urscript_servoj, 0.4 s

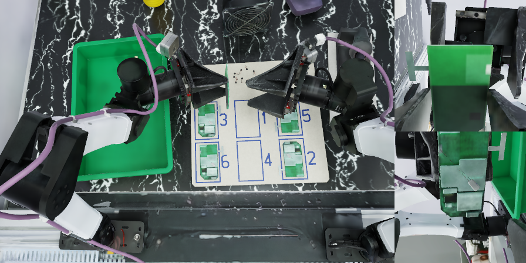R joints 19 96 35 54 -52 85, 297 -40 184, 32 94 -8, -3 -7 -100, 86. L joints -20 101 38 54 48 -86, 320 30 172, 37 -92 -10, 7 -8 99, 43. Camera 3 11 850, 29 9 -95, 4 -100 -8
servoj([0.3232, 1.6798, 0.6050, 0.9476, -0.9113, 1.4872]) # right
rq_move(6) # right
servoj([-0.3506, 1.7588, 0.6697, 0.9358, 0.8396, -1.4965]) # left
rq_move(130) # left

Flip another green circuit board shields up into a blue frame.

servoj([0.3476, 1.7271, 0.5715, 1.1461, -0.9187, 1.5701]) # right
rq_move(5) # right
servoj([-0.3753, 1.7962, 0.6587, 1.1349, 0.8643, -1.5721]) # left
rq_move(169) # left
